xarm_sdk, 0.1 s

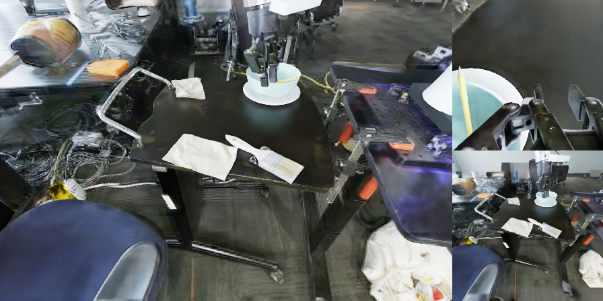R 400 -90 113, -20 18 -96, 63 78 1, 33. Camera 439 463 386, 10 -71 -70, -99 -13 -1
arm.set_servo_cartesian([400.4, -89.8, 113.0, 179.2, -15.7, 141.4])
arm.set_gripper_position(323)

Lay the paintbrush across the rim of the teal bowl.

arm.set_servo_cartesian([406.1, -49.8, 110.7, 179.5, -12.1, 141.6])
arm.set_gripper_position(322)
